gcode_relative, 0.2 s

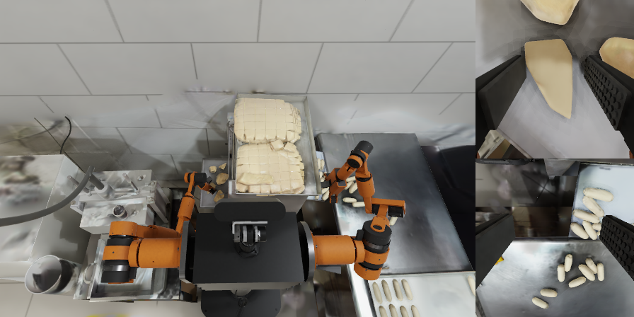R 311 -388 353, 4 2 -100, 100 1 4, 72. L 498 169 15, 24 -28 -93, -75 -66 0, 53. Camera -148 37 1492, 50 -2 -87, -2 -100 1

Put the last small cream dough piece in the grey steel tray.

T2 G91 G1 X21.8 Y-13.1 Z37.5 A-0.5 B0.8 C2.9 S54.4
